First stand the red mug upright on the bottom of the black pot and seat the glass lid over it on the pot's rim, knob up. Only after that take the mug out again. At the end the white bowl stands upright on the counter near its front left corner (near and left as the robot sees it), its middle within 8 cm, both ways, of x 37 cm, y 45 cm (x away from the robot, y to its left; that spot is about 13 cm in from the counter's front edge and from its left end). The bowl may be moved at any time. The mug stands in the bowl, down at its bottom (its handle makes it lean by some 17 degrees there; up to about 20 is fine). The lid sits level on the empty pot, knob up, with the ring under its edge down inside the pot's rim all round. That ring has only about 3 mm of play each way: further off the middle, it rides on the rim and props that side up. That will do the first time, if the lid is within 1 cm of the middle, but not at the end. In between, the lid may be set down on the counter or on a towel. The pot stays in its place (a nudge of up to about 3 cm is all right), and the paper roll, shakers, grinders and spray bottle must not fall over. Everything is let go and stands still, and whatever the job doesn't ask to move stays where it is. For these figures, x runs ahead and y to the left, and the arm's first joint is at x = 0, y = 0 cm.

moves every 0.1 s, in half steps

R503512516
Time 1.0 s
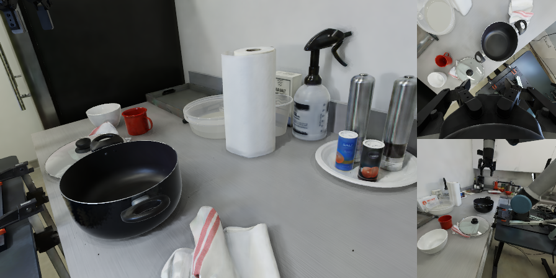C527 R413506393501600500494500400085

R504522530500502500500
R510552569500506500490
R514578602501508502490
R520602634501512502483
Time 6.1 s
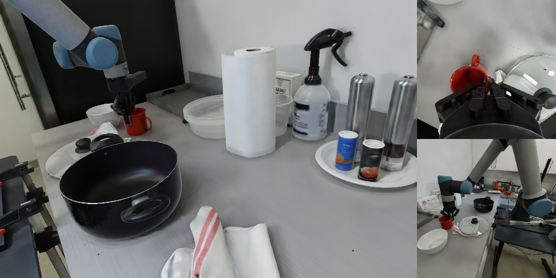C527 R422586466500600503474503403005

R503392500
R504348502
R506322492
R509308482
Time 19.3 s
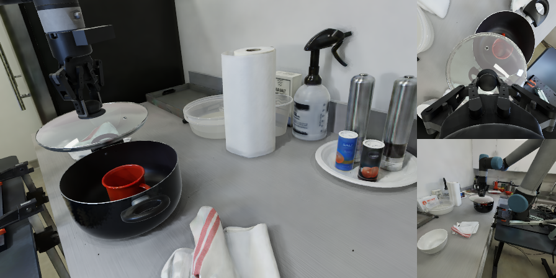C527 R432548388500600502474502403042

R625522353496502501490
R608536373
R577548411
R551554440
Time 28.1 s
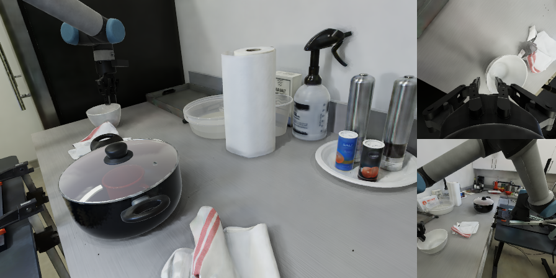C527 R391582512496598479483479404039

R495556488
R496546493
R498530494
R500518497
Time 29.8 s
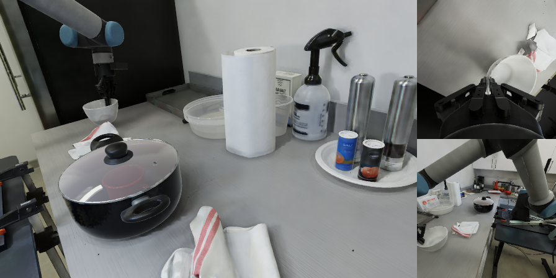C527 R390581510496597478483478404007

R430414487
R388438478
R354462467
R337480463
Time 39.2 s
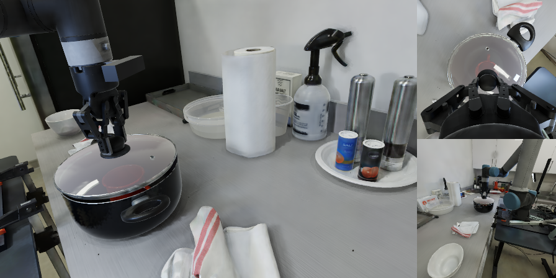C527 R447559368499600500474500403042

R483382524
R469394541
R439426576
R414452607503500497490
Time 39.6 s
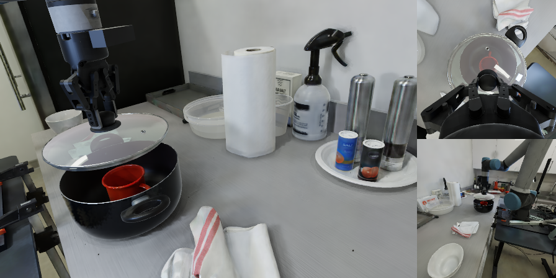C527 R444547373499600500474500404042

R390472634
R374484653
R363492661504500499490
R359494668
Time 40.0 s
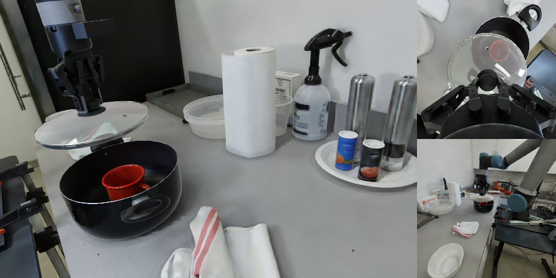C527 R430545390500600501474501404042

R354496669506500498490
R351498672
R351498672506500498490
R351498672
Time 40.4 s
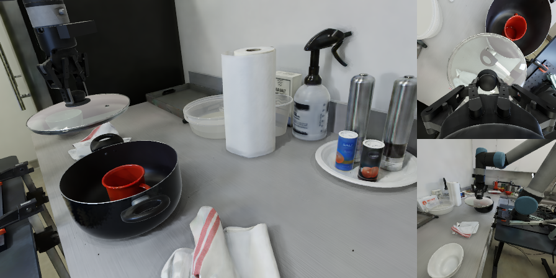C527 R412545411500600503473503404042

R359504662504500499490
R369512652506498501490
R394538623
R418564599
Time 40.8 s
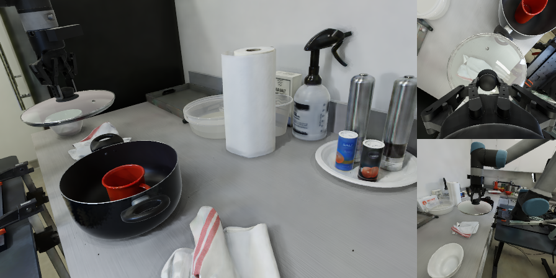C527 R397547428500600505474505404042

R447600564
R468630539
R482648522
R490658510
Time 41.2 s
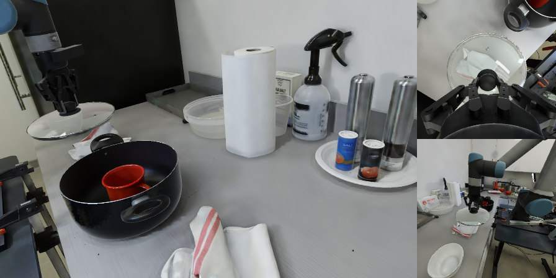C527 R392561435500600506474505404042

R508642494
R520626481
R528600472
R533580468
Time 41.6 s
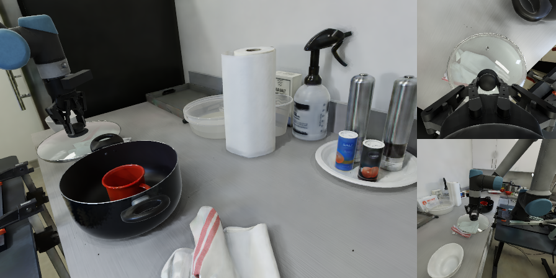C527 R394577433500600506474505404042

R528560474
R520546481
R512530490
R506518495
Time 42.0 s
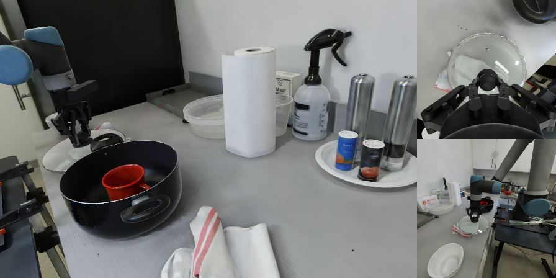C527 R396583430500600506474506404042

R504510499
R503504500
hold
hold
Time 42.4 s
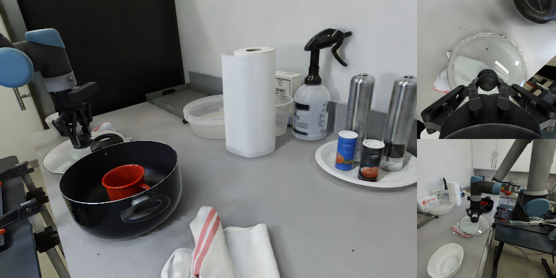C527 R397584430500600506474506404042

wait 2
R500510500
R500520500
R500524500502500499490
R500526500
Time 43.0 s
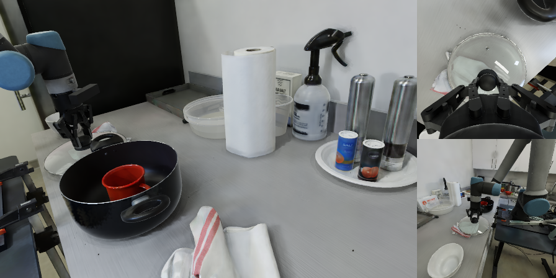C527 R397585430500600506474506404042

R500518500
R500512500
R499506498
hold
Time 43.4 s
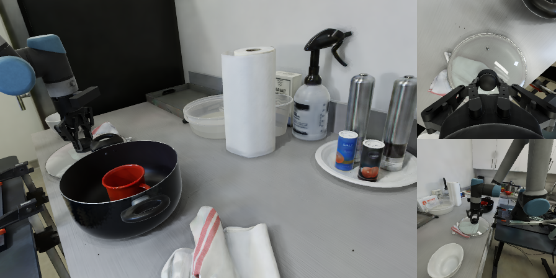C527 R397587430501600507474507404042

hold
R499502498500500500518
R499502498500500500518
R499502498500500500518
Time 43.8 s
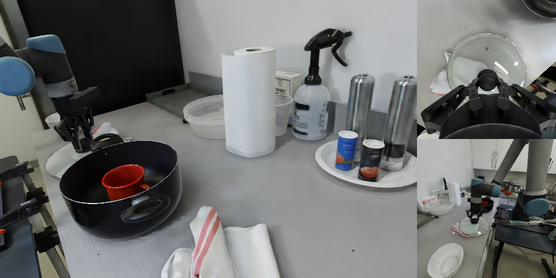C527 R397587430501600507474507404043

R499502498500500500518
R499478498500500500517
R499454496
R501408492
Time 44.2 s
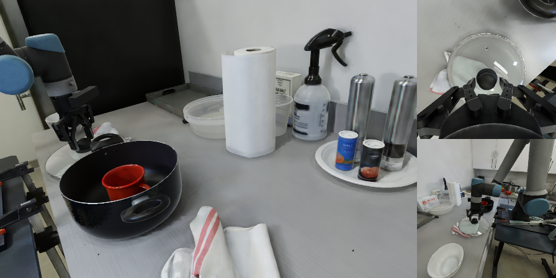C527 R397586430501600507474507404060

R504368486
R517358470
R529358453500498500500
R551384424499494498494
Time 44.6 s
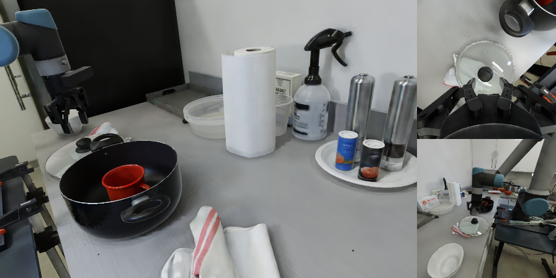C527 R398571426501600506475506404060

R570410399499492498494
R592440373499488498489
R607462353499488498489
R615478341497486500489
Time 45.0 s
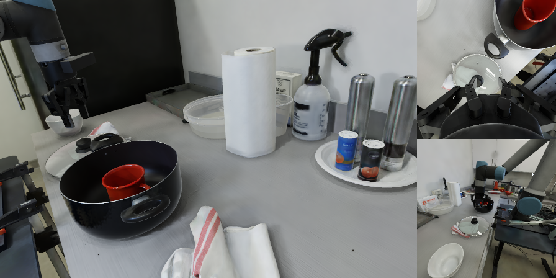C527 R409562412501600506479506402053

R619486333497486500491
R620490328497486500490
R624492326497486500491
R624492326497486500490
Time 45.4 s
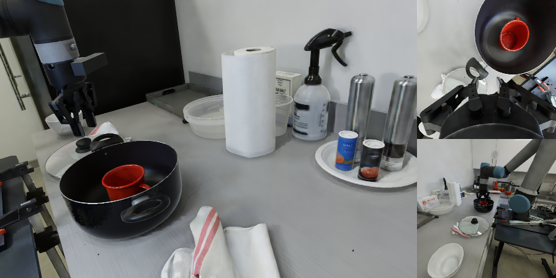C527 R423561392500600505484505401044

R625492325497486500491
R624496326497486500490
R623498329497486500491
R605516354497488500493
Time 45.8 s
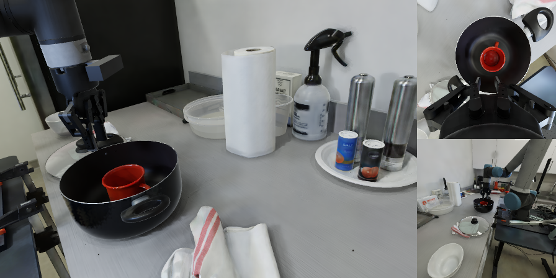C527 R438561372500600504490504401035

R587532379497490500494
R561544416499492498500
R541552446
R524546470
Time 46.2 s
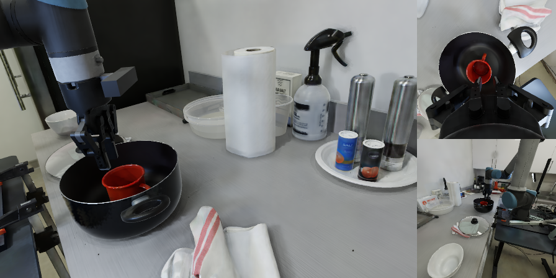C527 R446566360500600503494503400030

R513540484
R506526492
R503516497
R502508499
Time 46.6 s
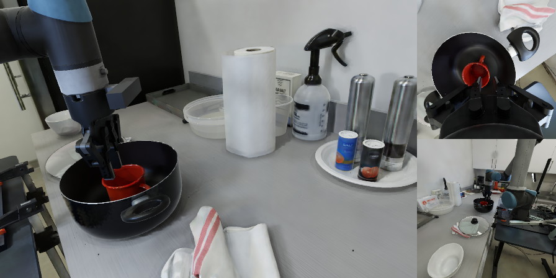C527 R447570359500600503495503400030

hold
hold
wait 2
R500520497
R499538496
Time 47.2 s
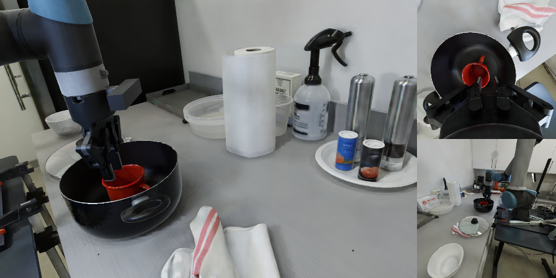C527 R447571359500600503495503400030

R499556496
R497568497
R499568498
R498564501
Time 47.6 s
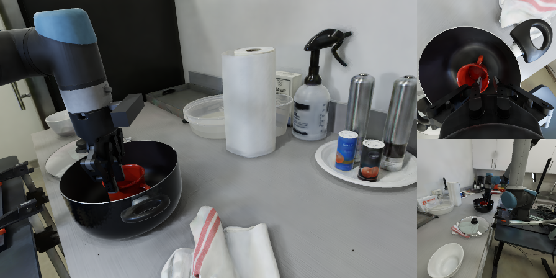C527 R447578358500600503495503400030

R498552501
R498540501
R498526501
R500514500
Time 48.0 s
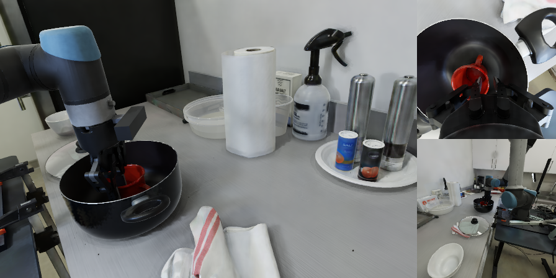C527 R447583358500600503495503400030

R500506500500500500470
R500500500500500500470
R500498500500500500470
R500496500
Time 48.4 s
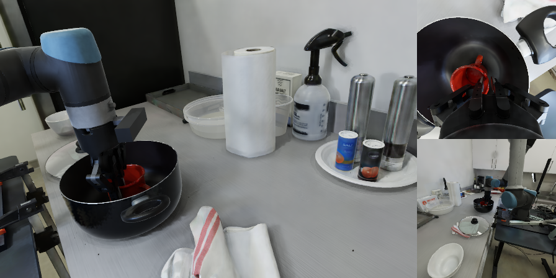C527 R447584358500600503495503400012

R500496500500500500481
R500494500500500500495
R500492500
R500492500
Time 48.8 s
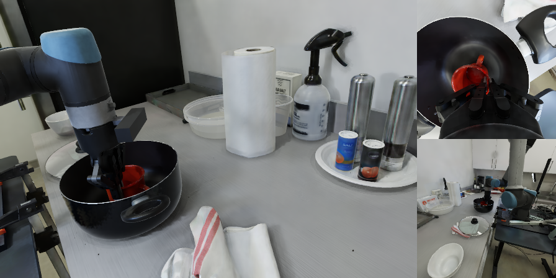C527 R447584358500600503495503400005

R501468502
R503444500
R503396500
R503354500
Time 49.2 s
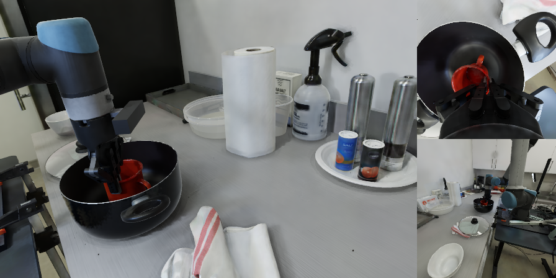C527 R447578358500600503494503400005

R501326502
R498310504
R485330520
R472354536
